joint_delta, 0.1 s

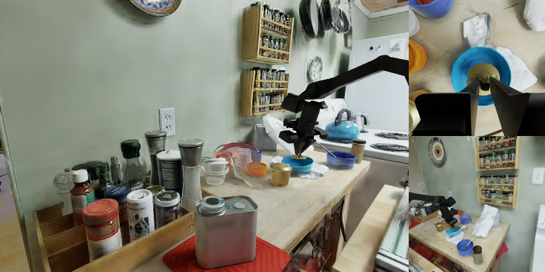R joints -3 105 82 -53 6 17, 390 -35 85, 22 -11 -97, -35 -94 2, 12. Camera 41 759 316, 74 -64 -21, -65 -76 -1

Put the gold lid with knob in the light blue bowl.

R501503470535501501488
